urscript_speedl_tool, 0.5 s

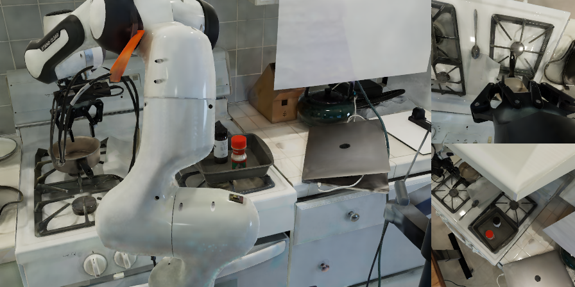R -374 588 1130, 1 100 4, -88 3 -47, 50. Camera 748, 0 48 88, 100 0 0

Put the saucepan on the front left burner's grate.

speedl(in_tool([0.001, 0.000, 0.003, 0.00, 0.00, 0.00]), a=5)
rq_move(107)
